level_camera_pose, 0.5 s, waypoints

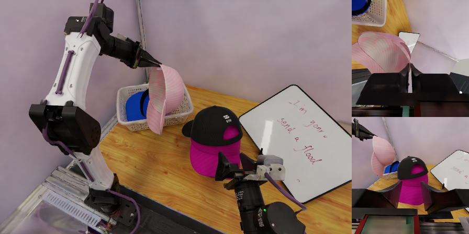R 154 460 281, -5 -15 99, 99 15 7, 56. L -65 334 556, 75 54 39, 39 -83 39, 3. Camera 732, 0 73 68, 100 1 0
R539615320495485599599515507056 L484584389575554539539417539003

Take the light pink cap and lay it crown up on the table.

R524607323488473595598512516055 L484576385585536537506422563000
